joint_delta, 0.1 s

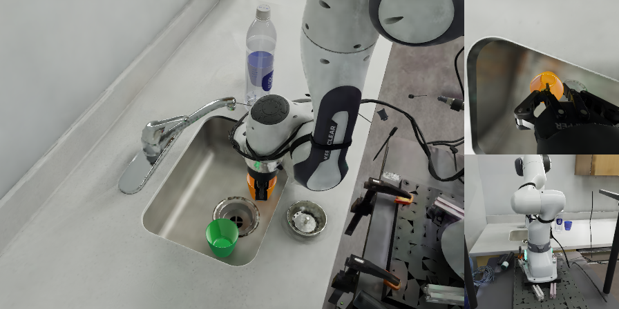R joints 3 43 -12 -134 -33 180 9, 467 -68 -92, 5 -15 -99, -33 93 -16, 39. Camera 319 475 733, 24 -58 -77, -92 -39 0

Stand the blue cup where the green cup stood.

R501476503483499492501499
